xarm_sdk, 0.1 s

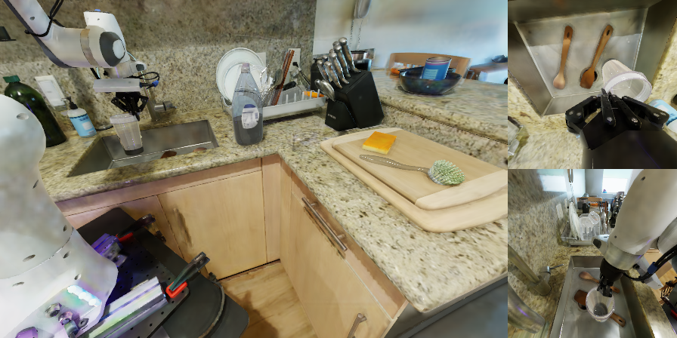R 418 453 258, 7 21 -98, -74 67 9, 6. Camera 53 -431 516, 65 53 -55, 59 -80 -7
arm.set_servo_cartesian([418.3, 452.6, 258.0, 174.6, 11.4, -133.3])
arm.set_gripper_position(59)

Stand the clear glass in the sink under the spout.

arm.set_servo_cartesian([419.5, 503.1, 236.8, 175.9, 13.9, -129.0])
arm.set_gripper_position(0)
